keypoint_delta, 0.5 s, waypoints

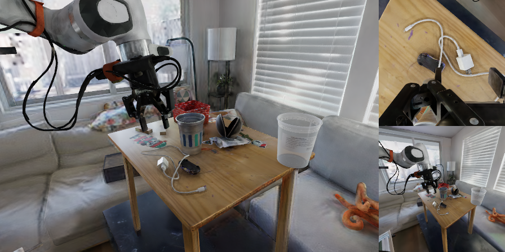R -99 223 544, 18 97 -14, -93 22 28, 65. Camera 367, -1 38 93, 100 3 0

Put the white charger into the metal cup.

R496569536522483498527491438
